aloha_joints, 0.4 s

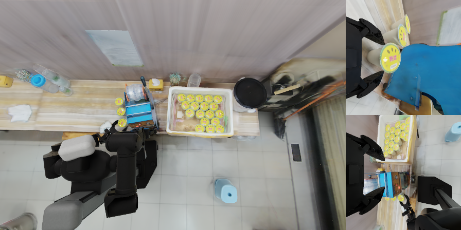R joints -41 -164 11 -119 30 -79 -11, 205 -353 550, 28 0 -96, -1 100 0, 92. L joints -22 43 -85 -97 34 -15 24, 349 -31 52, 67 -67 -31, -71 -71 0, 92. Camera 90 -529 1456, 22 0 -98, -5 -100 -1
[-0.386, 0.748, -1.485, -1.696, 0.599, -0.267, 0.423, 1.00, -0.714, -2.869, 0.190, -2.074, 0.523, -1.386, -0.188, 1.00]

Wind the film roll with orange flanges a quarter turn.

[-0.371, 0.971, -1.510, -1.997, 0.577, -0.221, 0.501, 1.00, -0.714, -2.869, 0.190, -2.074, 0.523, -1.386, -0.188, 1.00]
